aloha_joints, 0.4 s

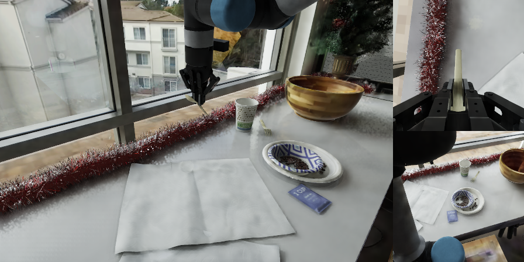R joints -193 -72 99 -124 -96 68, 614 -33 177, 9 -12 -99, -99 -16 -7, 12. Camera 157 420 390, 64 -63 -45, -69 -72 3
[-3.374, -1.259, 1.736, -2.160, -1.671, 1.178, 0.14]

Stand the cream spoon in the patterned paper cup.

[-3.775, -1.153, 1.369, -1.614, -1.300, 0.864, 0.00]
